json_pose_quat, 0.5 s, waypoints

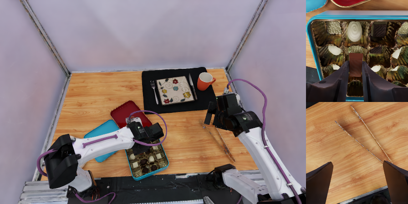R 229 -304 184, 55 -23 -80, -35 -94 3, 84. L 152 66 81, 32 12 -94, 30 -95 -1, 21. Camera -99 23 874, 55 -3 -83, -5 -100 1
{"right": {"position": [0.229, -0.304, 0.184], "rotation": [0.071, 0.934, -0.165, 0.307], "gripper": 0.084}, "left": {"position": [0.152, 0.066, 0.081], "rotation": [0.033, -0.973, -0.148, -0.171], "gripper": 0.021}}

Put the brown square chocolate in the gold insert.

{"right": {"rotation": [0.071, 0.934, -0.165, 0.308]}, "left": {"position": [0.151, 0.066, 0.060], "rotation": [0.032, -0.974, -0.144, -0.171], "gripper": 0.007}}
